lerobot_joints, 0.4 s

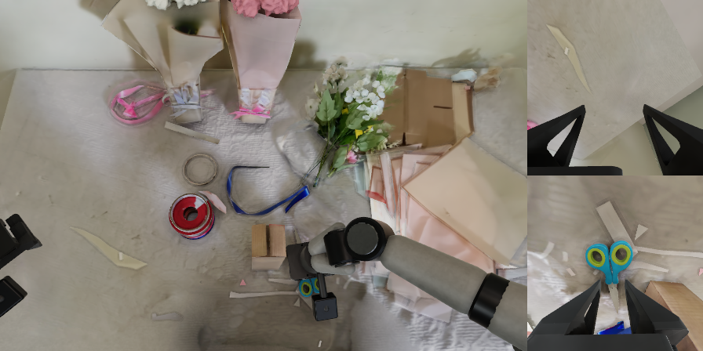R joints -54 46 -79 -98 -58 -40 -49, 341 -123 16, -1 3 -100, -12 99 3, 38. L joints -55 82 -64 -89 -31 -45 -51, 352 421 136, 0 1 -100, -67 75 1, 88. Camera 265 -4 764, 35 -4 -93, -3 -100 3
{"right_j1.pos": -53.9, "right_j2.pos": 46.0, "right_j3.pos": -78.9, "right_j4.pos": -98.5, "right_j5.pos": -58.2, "right_j6.pos": -39.7, "right_j7.pos": -49.3, "right_grip.pos": 42, "left_j1.pos": -55.2, "left_j2.pos": 82.1, "left_j3.pos": -63.9, "left_j4.pos": -88.8, "left_j5.pos": -31.1, "left_j6.pos": -45.1, "left_j7.pos": -50.9, "left_grip.pos": 98}

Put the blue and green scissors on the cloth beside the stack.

{"right_j1.pos": -53.4, "right_j2.pos": 45.5, "right_j3.pos": -78.8, "right_j4.pos": -97.9, "right_j5.pos": -58.5, "right_j6.pos": -39.4, "right_j7.pos": -49.1, "right_grip.pos": 0, "left_j1.pos": -55.2, "left_j2.pos": 82.1, "left_j3.pos": -63.9, "left_j4.pos": -88.8, "left_j5.pos": -31.1, "left_j6.pos": -45.1, "left_j7.pos": -50.9, "left_grip.pos": 100}
